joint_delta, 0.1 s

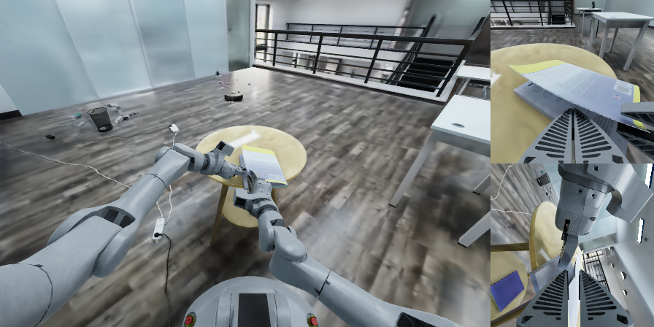R joints -61 -17 -50 -97 -49 -40 -7, 514 4 69, 97 17 -16, 21 -27 94, 19. L joints 35 17 24 -66 -4 31 -43, 588 28 30, 53 -62 -58, -76 -65 0, 0. Base. Camera -112 26 584, 81 0 -59, 1 -100 0

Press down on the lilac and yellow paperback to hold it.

R488511516520521529452495 L497495502508501497503501 B500500500
